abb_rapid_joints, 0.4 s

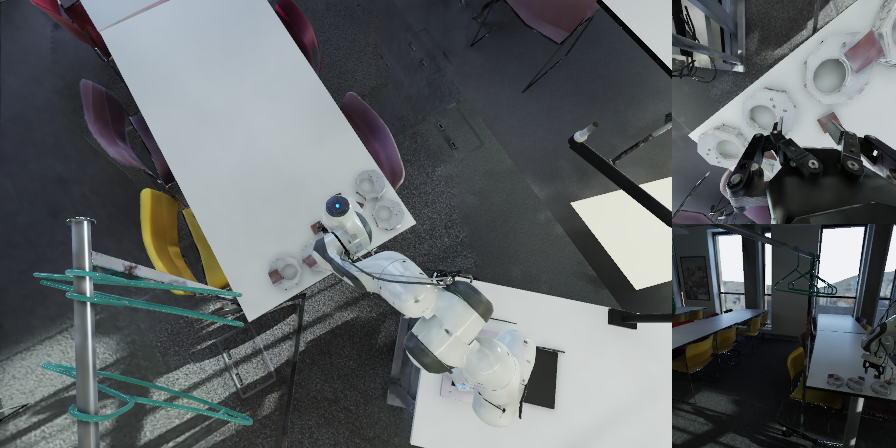R joints -14 34 -20 -106 17 138 37, 538 -354 89, 0 -1 -100, 99 14 0, 75. Camera 469 -36 1442, 6 -25 -97, -98 -22 0
MoveAbsJ [-14.3,34.3,-20.2,-106.4,17.3,138.3,37.2], vmax, fine, tool0;
g_MoveTo 75.2;

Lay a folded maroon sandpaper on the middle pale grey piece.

MoveAbsJ [-22.0,48.1,-11.7,-83.6,12.3,130.7,9.0], vmax, fine, tool0;
g_MoveTo 74.9;
